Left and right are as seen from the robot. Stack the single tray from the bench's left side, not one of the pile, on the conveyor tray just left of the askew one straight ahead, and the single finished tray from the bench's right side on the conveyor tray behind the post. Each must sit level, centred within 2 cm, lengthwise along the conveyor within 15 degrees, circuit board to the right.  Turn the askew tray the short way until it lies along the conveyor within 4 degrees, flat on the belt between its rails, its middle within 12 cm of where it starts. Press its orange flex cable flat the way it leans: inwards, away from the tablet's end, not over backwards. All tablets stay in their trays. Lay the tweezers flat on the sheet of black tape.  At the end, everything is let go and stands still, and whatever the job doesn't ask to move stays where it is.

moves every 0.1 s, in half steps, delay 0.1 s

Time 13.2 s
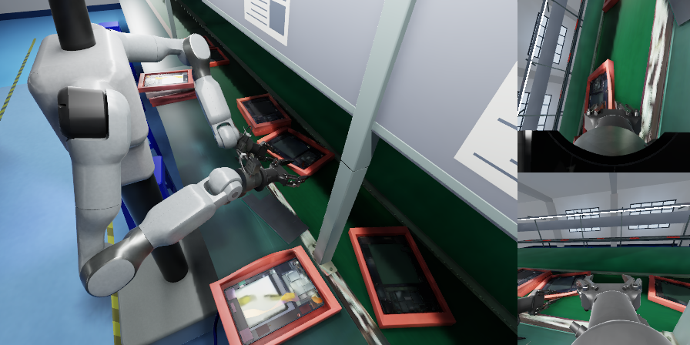C544 R537662426580528553555502417090e408648326 L524708493581555521456580459026e434595523

L500500503500500500474e528474478
L503498500503502500485
L500498500503500500490
L502492499500500500490
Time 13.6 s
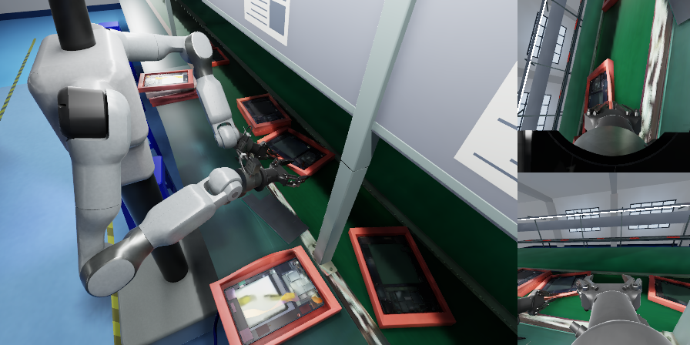C544 R537662426580528553555502417090e408648326 L524708493580556521455580459011e436592521

L503484498500500500490
L505478497500506500490
L505478497500510497490e517460493
L502484503500518497490e514458495
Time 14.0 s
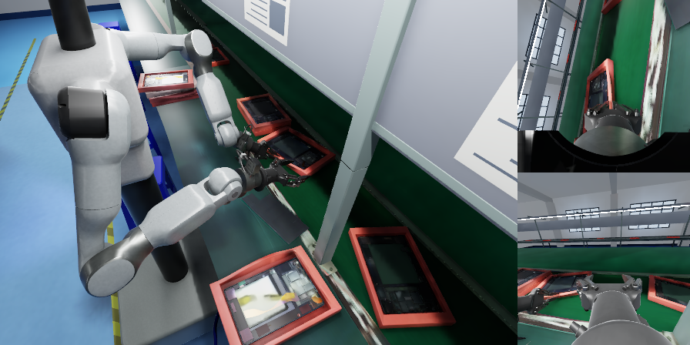C544 R537662426580528553555502417090e408648326 L524706492581556518454579460011e437590522

L501492504502524499490
L501494509503526500490
L501496512503526500490
L504500512502520499490
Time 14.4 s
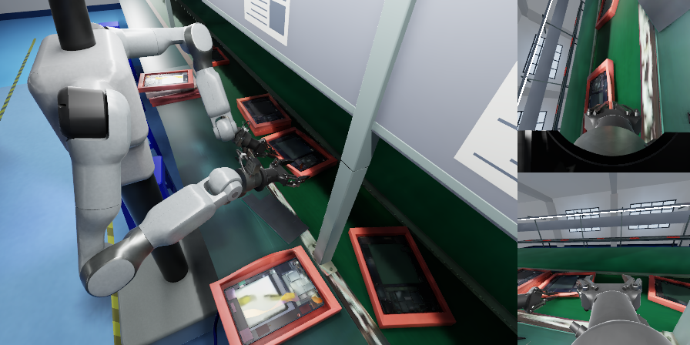C544 R537662426580528553555502417090e408648326 L523706491583556501447579470011e437585522

L504508517502516499490
L504512512502508499490
L504512512
L503506505500500500520
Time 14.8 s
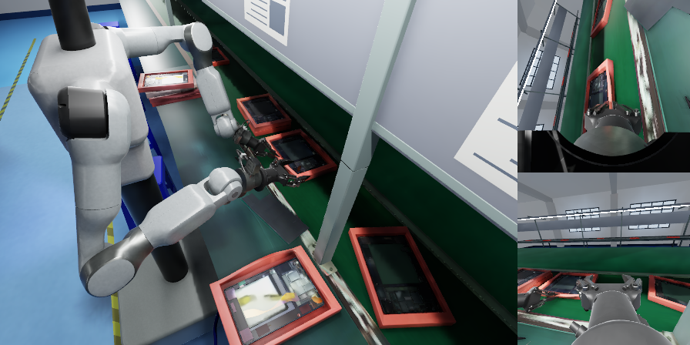C544 R537662426580528553555502417090e408648326 L523708492583556496445580474011e437584523

L504500502500500500520
L503498505500500500517
L501500502500500500505
hold
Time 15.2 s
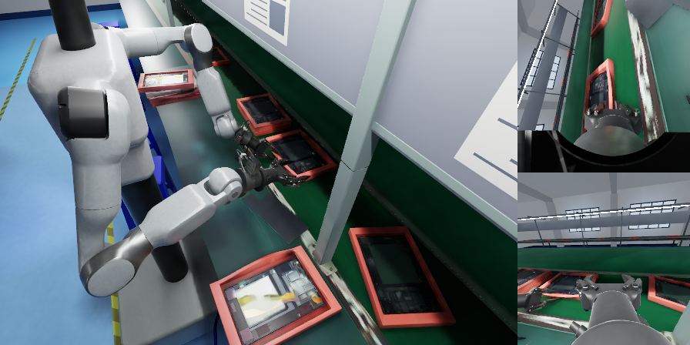C544 R537662426580528553555502417090e408648326 L523708493583555496446580474030e437584523

hold
hold
hold
hold
